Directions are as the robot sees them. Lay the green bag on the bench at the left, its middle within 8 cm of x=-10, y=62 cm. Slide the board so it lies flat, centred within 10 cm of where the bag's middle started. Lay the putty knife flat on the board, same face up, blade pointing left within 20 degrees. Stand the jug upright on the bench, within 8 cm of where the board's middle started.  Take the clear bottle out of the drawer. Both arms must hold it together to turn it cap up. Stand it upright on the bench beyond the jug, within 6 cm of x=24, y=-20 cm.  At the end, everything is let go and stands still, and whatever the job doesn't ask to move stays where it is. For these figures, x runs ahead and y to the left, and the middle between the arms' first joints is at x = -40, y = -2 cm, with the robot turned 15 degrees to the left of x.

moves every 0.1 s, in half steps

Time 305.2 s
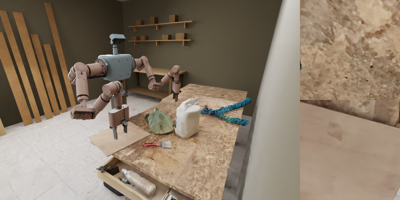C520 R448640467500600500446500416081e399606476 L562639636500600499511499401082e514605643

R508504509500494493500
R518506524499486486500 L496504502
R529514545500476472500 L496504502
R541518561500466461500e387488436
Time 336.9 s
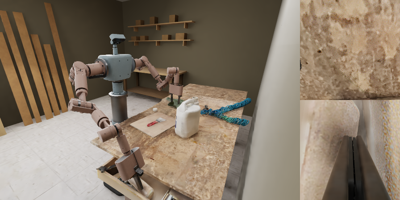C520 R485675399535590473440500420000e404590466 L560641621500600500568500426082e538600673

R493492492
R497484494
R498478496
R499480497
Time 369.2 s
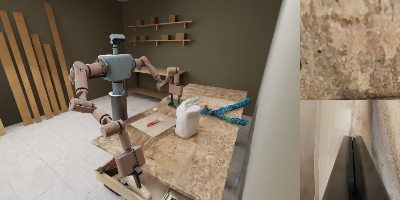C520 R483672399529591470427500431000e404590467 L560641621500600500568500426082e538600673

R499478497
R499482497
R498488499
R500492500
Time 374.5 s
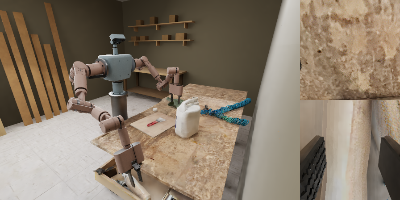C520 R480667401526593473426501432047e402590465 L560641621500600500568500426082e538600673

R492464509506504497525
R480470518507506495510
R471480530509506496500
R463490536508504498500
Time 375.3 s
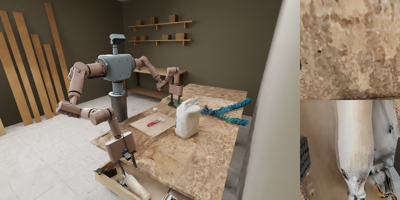C520 R469659413529594482422513439064e387596462 L560641621500600500568500426082e538600673

R482498515
R492500507
hold
hold
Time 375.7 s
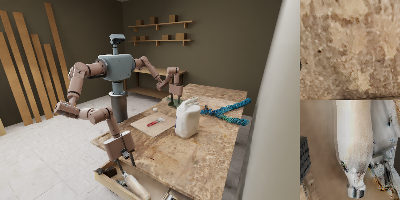C520 R468658415529594482421513440064e384597462 L560641621500600500568500426082e538600673

hold
R503500499500498500460
R505502496499496502460
R509504492497494505460
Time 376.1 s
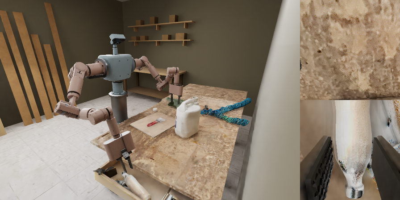C520 R468659414528594482422512438017e385597462 L560641621500600500568500426082e538600673

R517502487494492506472
R519500483494490506495
R519500483494488506500
R521502484494490506500
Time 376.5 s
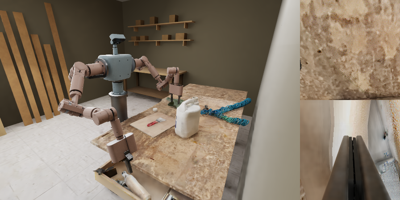C520 R471660411525595480427505432000e391594462 L560641621500600500568500426082e538600673

R520502486494490506500
R518512489494490506500
R515520490495492504500
R509534496
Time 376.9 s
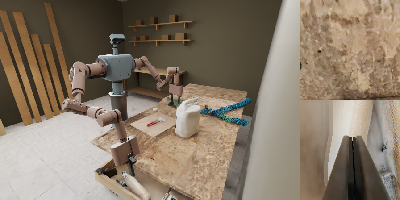C520 R474663408523595478431500428000e396592463 L560641621500600500568500426082e538600673

R503546499
R502544501
R501538503
R502522501
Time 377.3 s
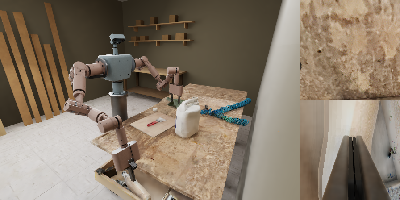C520 R474671408523595478431500428000e397593465 L560641621500600500568500426082e538600673

R500512500
R500504500
hold
hold
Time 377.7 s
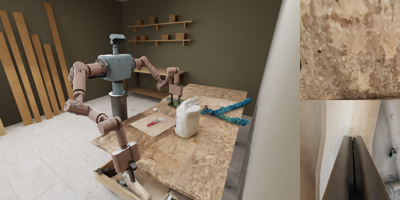C520 R474672408523595478431500428000e397594465 L560641621500600500568500426082e538600673

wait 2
R502502501
R502504501
R500506500
R500506500
R500504500
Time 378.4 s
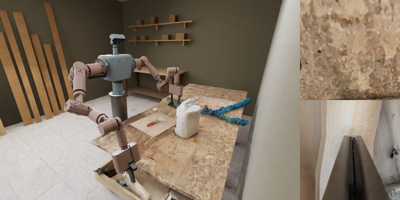C520 R474673408523595478431500428000e397594466 L560641621500600500568500426082e538600673

R500504500
R500506500
R500500500
R500500500
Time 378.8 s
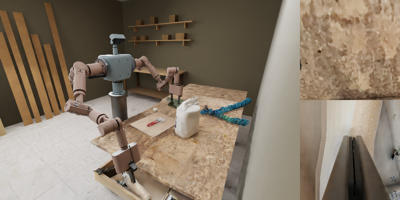C520 R474674408523595478431500428000e398594466 L560641621500600500568500426082e538600673

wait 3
R500502500
R500504500
R502504501
R506504506
R508504509
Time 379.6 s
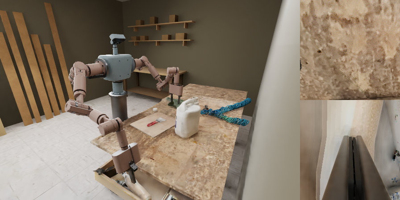C520 R475674408523595478431500428000e398594466 L560641621500600500568500426082e538600673

R513502514
R514502515
R513500514
R507498511
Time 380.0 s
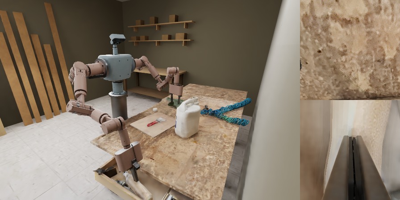C520 R478674410524594477431500428000e399594467 L560641621500600500568500426082e538600673

R503494506
R501490503
R500482500
R500476500
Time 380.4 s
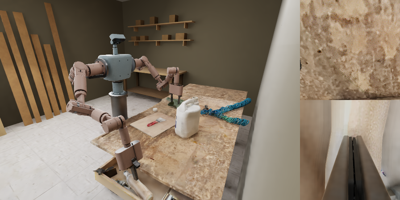C520 R477672412523595478431500428000e399594467 L560641621500600500568500426082e538600673

R501480498
R501486498
R500492500
hold
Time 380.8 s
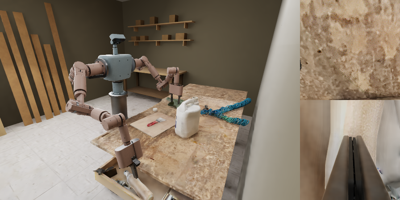C520 R477669412523595478431500428000e399594466 L560641621500600500568500426082e538600673

hold
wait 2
R507500492498504499500
R514500487498506499500
R523502481497510498500
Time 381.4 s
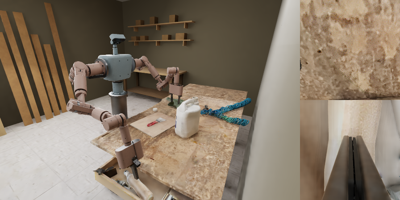C520 R479670410522594476428499430000e401592467 L560641621500600500568500426082e538600673

R530504476498514496500
R526508483498510496500
R519510490499506497500
R509510496
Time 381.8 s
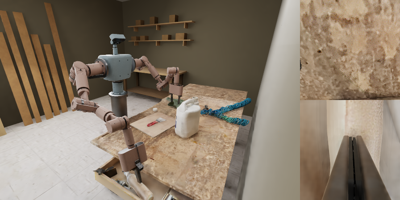C520 R483671406523594474424500435000e407589468 L560641621500600500568500426082e538600673

R503506499
hold
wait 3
R500502500
R500504500
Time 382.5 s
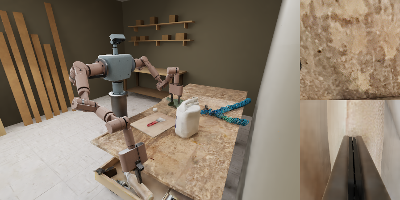C520 R483672406523594473424500435000e408589468 L560641621500600500568500426082e538600673

R502504501
R500506500
R500506500
R500504500
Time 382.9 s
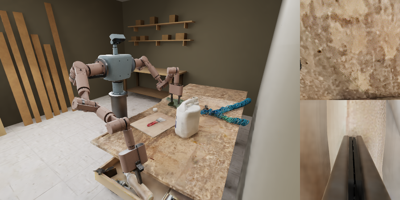C520 R484673406523594474424500435000e408589469 L560641621500600500568500426082e538600673

R500504500
R500500500
R500500500
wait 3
R500502500
R498504499
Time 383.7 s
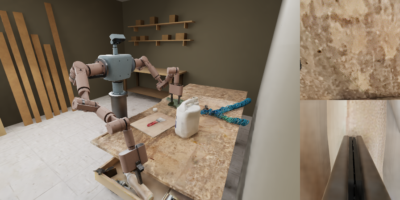C520 R484673406523594474424500435000e408589469 L560641621500600500568500426082e538600673

R498504499
R494504494
R491504492
R487502490
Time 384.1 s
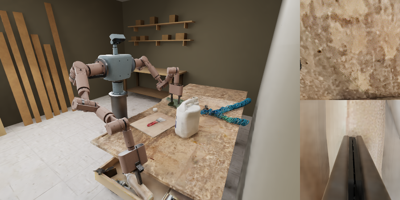C520 R484673405524593474424501435000e408589468 L560641621500600500568500426082e538600673

R482502487
R485500489
R489498491
R493494496
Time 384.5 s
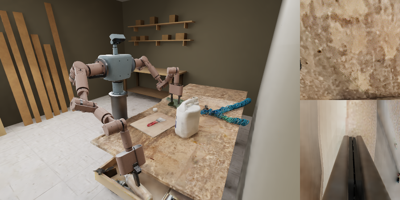C520 R481673403523593473424500435000e406589467 L560641621500600500568500426082e538600673

R497488498
R500482500
R500476500
R498482499
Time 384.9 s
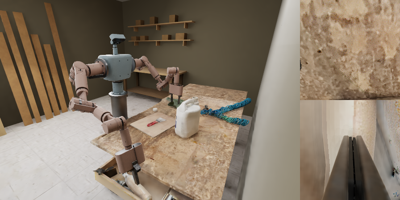C520 R480670403523594473424500435000e405589467 L560641621500600500568500426082e538600673

R499488497
R501494498
R500498500
hold
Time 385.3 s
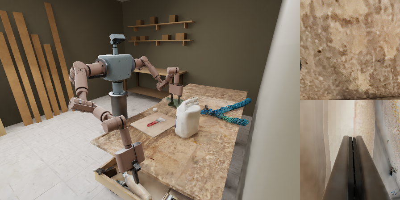C520 R480669403523594474424500435000e405589466 L560641621500600500568500426082e538600673

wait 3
R500490500501500498540
R500482500503500499540
R494472503505502496540
R491464508506502494525
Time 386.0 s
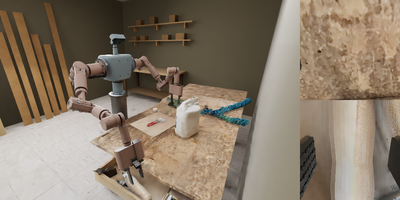C520 R480665403524594475424503435054e403588465 L560641621500600500568500426082e538600673

R477472516507502495510
R466484527508502493500
R459490531508500493500
R453494533507500495500
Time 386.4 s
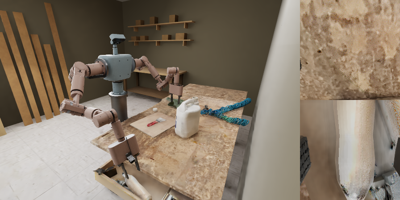C520 R473660410529594481423512437064e391594463 L560641621500600500568500426082e538600673

R454496531506502494500
R457496530506502494500
R469498521
R479500513503500499500
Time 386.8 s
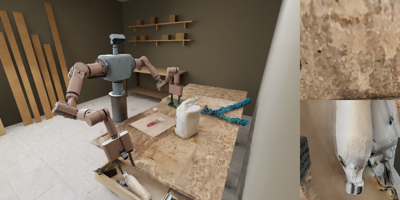C520 R466659415532593484423516438064e381598462 L560641621500600500568500426082e538600673

R492500507
hold
hold
hold
R506500494499498502500
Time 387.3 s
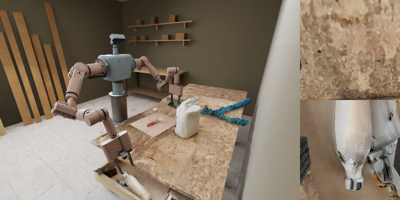C520 R465659416532593485423517438064e381598462 L560641621500600500568500426082e538600673

R513500489
R524498482494498503500
R535500476490496506500
R529498482494496503500
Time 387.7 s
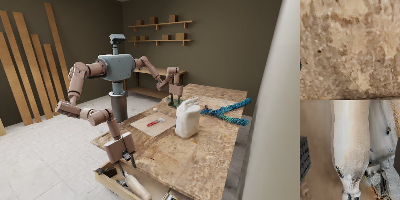C520 R469659412530594482424512436064e386596462 L560641621500600500568500426082e538600673

R520496489496498502500
R510498494
R504498500
hold
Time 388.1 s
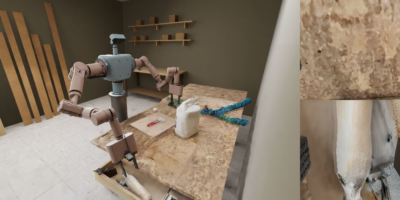C520 R472659411529594481424510435064e390595462 L560641621500600500568500426082e538600673

hold
R504506498
R505510496
R510526494
R515538490
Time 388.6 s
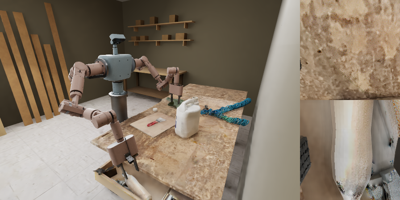C520 R473662410529594480425510435064e391595463 L560641621500600500568500426082e538600673

R517548491
R518554492
R518552492
R517548494
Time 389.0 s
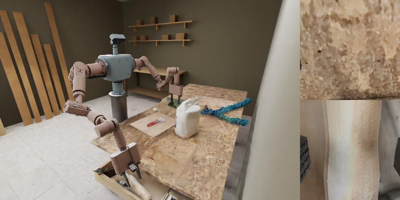C520 R476674407529594480425509435064e397595466 L560641621500600500568500426082e538600673

R516542493
R513536494
R511526497
R510520499
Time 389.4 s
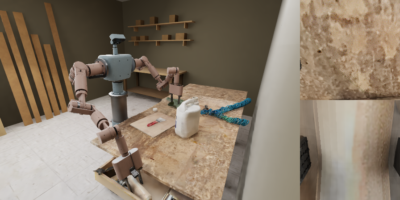C520 R478681406529594481425510435064e402593467 L560641621500600500568500426082e538600673

R507512500
R504506500
R501504498
hold
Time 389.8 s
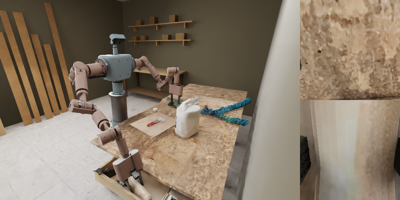C520 R479683406529594481425510435064e404592468 L560641621500600500568500426082e538600673

hold
hold
R502500501500500500469
R500500500500498500469
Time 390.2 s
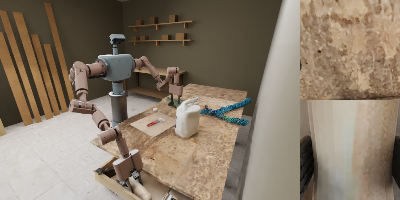C520 R479683406529594481425510435054e404592468 L560641621500600500568500426082e538600673

R500500500500500500480
R500500500500500500480
R500500500500500500480
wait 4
R500494500
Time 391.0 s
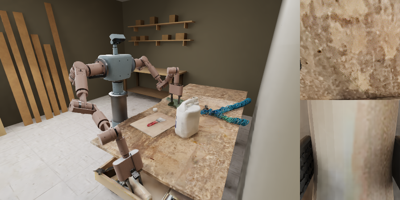C520 R479683406529594481425510435054e404592468 L560641621500600500568500426082e538600673

R500486500
R500470500500494500490
R499458497500488500490
R499444497500488500490 L499498497497502501500
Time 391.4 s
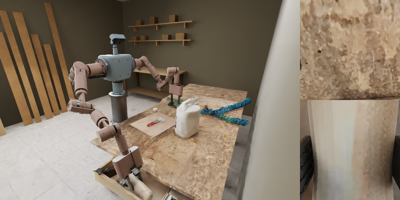C520 R479676406530594483428510431054e402591466 L560641621500600500568500426082e538600673

R499434497500488500490 L498496492496504500500
R499418497501492498490 L491490464483514502500
R499408502502496497490 L484484440470524503500e498504511
R505400524511498490490 L478478422463532504500
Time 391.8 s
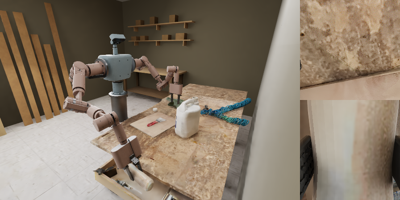C520 R479661406532594485432512427054e399588462 L558639614498599488560491420082e538600673

R507394543519498483490 L473474410459538504500
R514406568526498476490 L474472406456536504500
R519422587531500471490 L474474406455536506500
R522450605532498472490 L473474408455536506500e478520487
